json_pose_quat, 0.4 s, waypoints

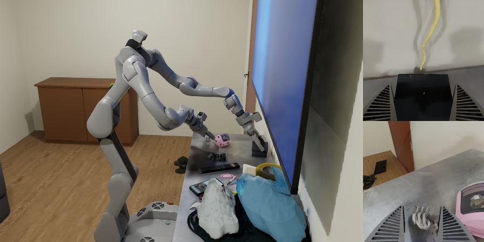R 420 206 32, 41 62 -67, 84 -54 0, 70. L 756 42 60, 60 -7 -80, -12 -99 0, 119. Base. Camera 460 -1829 887, -10 93 -34, 99 11 0
{"right": {"position": [0.420, 0.206, 0.032], "rotation": [0.193, -0.802, -0.437, -0.358], "gripper": 0.070}, "left": {"position": [0.756, 0.042, 0.060], "rotation": [0.018, 0.947, -0.058, 0.316], "gripper": 0.119}, "base": [0.000, 0.000, 0.000]}

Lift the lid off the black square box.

{"right": {"position": [0.419, 0.206, 0.030], "rotation": [0.194, -0.801, -0.437, -0.359], "gripper": 0.071}, "left": {"position": [0.756, 0.041, 0.059]}}
